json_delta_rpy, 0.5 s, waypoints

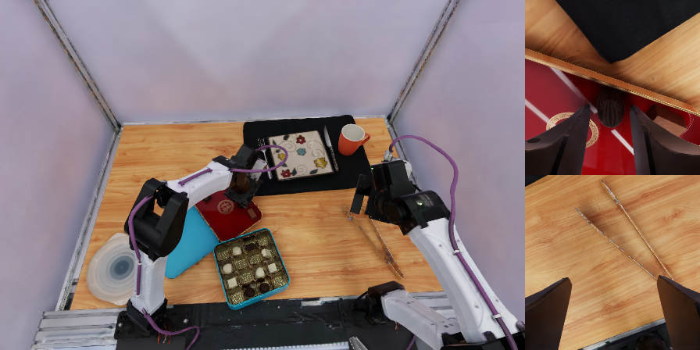R 229 -304 184, 55 -23 -80, -35 -94 3, 84. L 359 63 21, 27 -18 -95, -56 -83 -1, 39. Camera -99 23 874, 55 -3 -83, -5 -100 1

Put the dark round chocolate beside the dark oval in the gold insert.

{"right": {"position": {"x": 0.2, "y": 0.1, "z": 0.1}}, "left": {"position": {"x": -0.9, "y": 0.5, "z": -1.1}, "rotation": {"roll": 0.1, "pitch": 0.1, "yaw": -0.1}, "grip": 0.16}}
